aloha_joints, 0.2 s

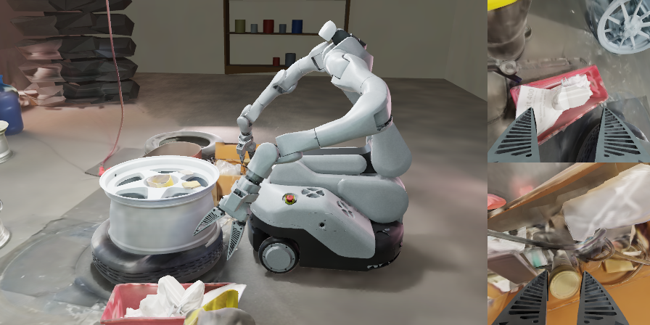R joints 8 -48 -115 -43 16 -22 37, 438 -640 179, 1 -41 -91, 95 -29 14, 61. L joints 115 65 -42 -106 -142 0 40, 378 626 369, 49 24 -84, 87 -24 44, 118. Camera 109 1775 1073, 14 -93 -34, -99 -15 0
[2.016, 1.128, -0.740, -1.849, -2.474, 0.008, 0.700, 0.99, 0.147, -0.836, -2.007, -0.743, 0.280, -0.392, 0.649, 0.51]

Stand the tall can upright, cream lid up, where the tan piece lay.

[2.016, 1.128, -0.740, -1.849, -2.474, 0.008, 0.700, 1.00, 0.212, -0.912, -2.032, -0.889, 0.262, -0.453, 0.656, 0.45]
